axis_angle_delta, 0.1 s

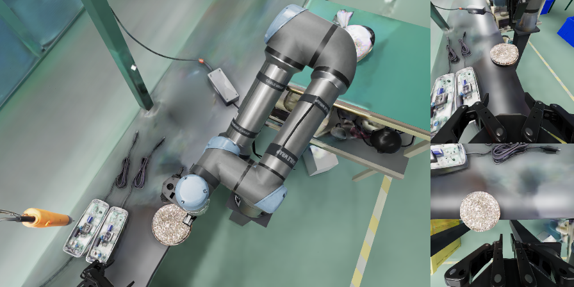R 152 -170 95, 0 0 -100, -1 -100 0, 22. L 264 106 84, -15 -55 -82, -96 27 0, 87. Camera 49 -90 1073, 15 -29 -95, -89 -46 0

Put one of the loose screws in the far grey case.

right position: 0.1 2.2 -0.2; rotation: -0.70 0.70 -0.16 0.1; gripper: 2.2
left position: 0.0 0.0 0.0; rotation: 0.40 0.85 0.34 0.1
